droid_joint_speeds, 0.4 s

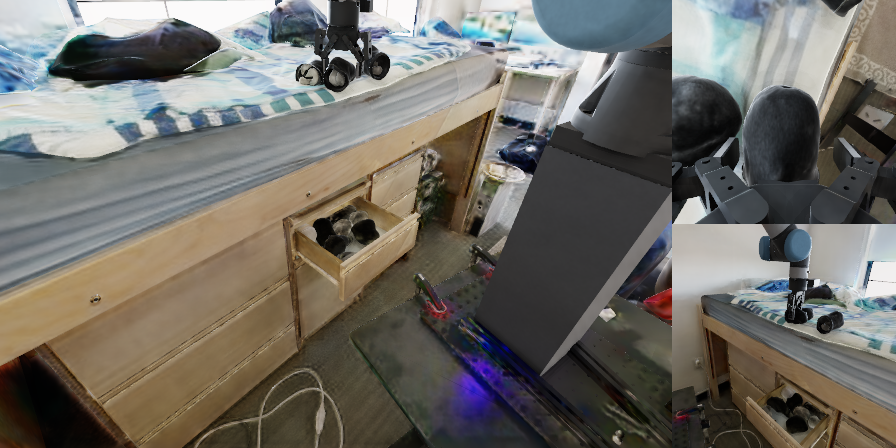R joints -189 -54 102 -138 -90 48, 624 38 -14, 0 0 -100, -84 -54 0, 83. Camera -133 539 168, 68 -44 -59, -53 -84 2

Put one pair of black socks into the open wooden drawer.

[0.00, 0.01, -0.01, 0.00, 0.00, 0.00, 0.84]
